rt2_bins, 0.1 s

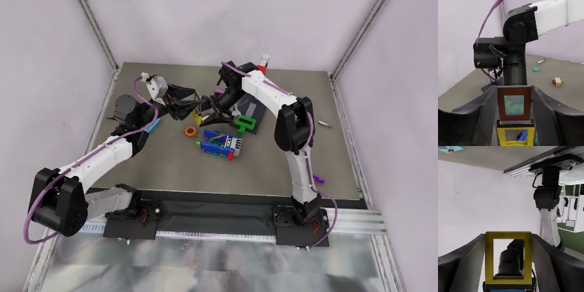R 298 77 192, -36 68 -65, -87 -49 -3, 56. L 287 87 322, 47 -86 22, -87 -49 -6, 43. Camera -192 -1 869, 49 1 -87, 4 -100 2

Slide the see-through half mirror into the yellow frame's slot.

0 128 128 128 128 128 128 131 128 129 128 126 128 128 167
